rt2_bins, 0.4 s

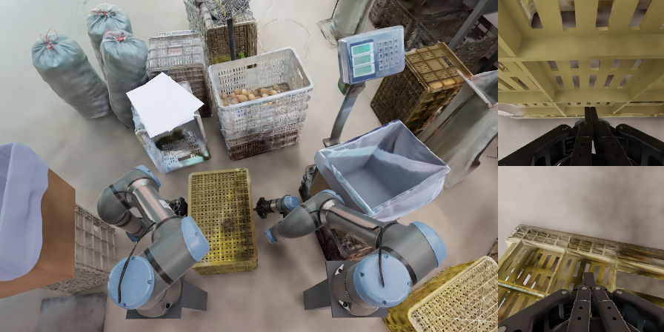R 495 -5 94, 15 64 -75, -96 -7 -26, 0. L 472 367 94, 5 -62 -79, -100 -8 0, 1. Camera -81 3 1733, 47 1 -88, -1 -100 -2

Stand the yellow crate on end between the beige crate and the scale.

0 128 129 134 128 128 128 255 128 128 134 128 128 128 251
